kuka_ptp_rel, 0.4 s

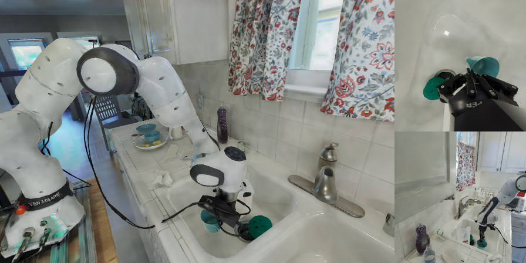R joints -31 50 6 -110 12 153 -61, 511 -222 -104, -2 19 -98, -39 90 19, 4. Camera 171 -684 532, 46 80 -39, 85 -52 -8

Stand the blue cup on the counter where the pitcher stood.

PTP_REL {A1 -0.12, A2 -0.01, A3 0.08, A4 0.00, A5 -0.18, A6 -0.05, A7 0.13}
GRIP(0.3)
